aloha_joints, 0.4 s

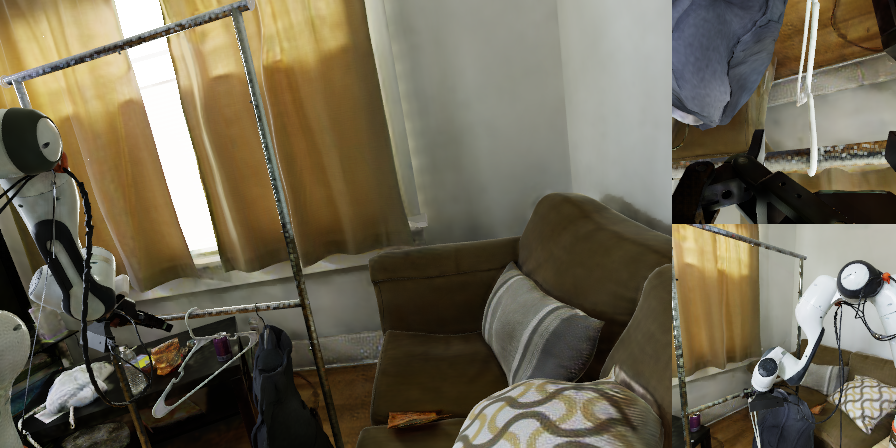R joints 19 25 16 -125 -101 145 132, 545 297 418, 68 -12 -73, 17 99 0, 84. Camera -173 -681 858, 86 45 -23, 40 -89 -21
[0.325, 0.428, 0.274, -2.187, -1.757, 2.528, 2.296, 0.99]

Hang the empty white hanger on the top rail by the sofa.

[0.343, 0.432, 0.259, -2.179, -1.784, 2.513, 2.322, 1.00]
